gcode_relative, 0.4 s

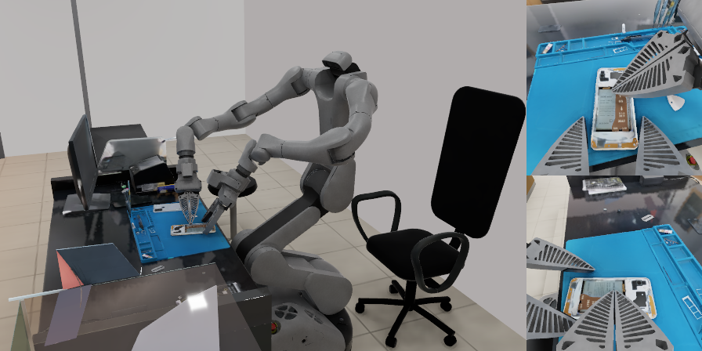R 390 42 34, 17 58 -80, 96 -29 0, 0. L 340 70 18, 55 -16 -82, -29 -96 -1, 91. Base. Camera 861 1610 802, -42 -84 -34, -90 44 0

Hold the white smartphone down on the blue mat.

T1 G91 G1 X-1.0 Y0.1 Z-0.3 A0.1 B-0.1 C0.1 S0.0
T2 G91 G1 X-1.1 Y-2.0 Z-1.1 A-0.1 B-0.1 C-0.3 S91.3
M100 (base) 0.1 0.3 0.2
